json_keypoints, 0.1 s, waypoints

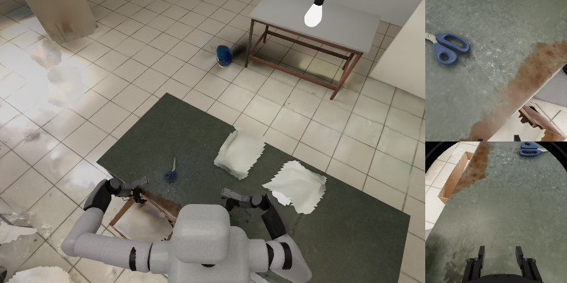R 307 -68 116, 20 68 -71, 96 -29 -1, 48. L 371 398 45, 12 -40 -91, -95 -31 1, 47. Camera -84 -12 1394, 53 0 -85, -1 -100 0
{"right": {"points": [283.7, -148.8, 201.0, 274.8, -57.8, 116.2, 339.9, -77.5, 115.5]}, "left": {"points": [356.6, 446.4, 153.6, 339.0, 387.5, 45.3, 402.9, 408.2, 44.4]}}

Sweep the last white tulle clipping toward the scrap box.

{"right": {"points": [283.3, -148.8, 201.2, 274.8, -58.0, 116.1, 339.7, -77.7, 115.6]}, "left": {"points": [359.4, 447.0, 187.8, 342.3, 387.7, 79.4, 407.3, 408.8, 79.1]}}
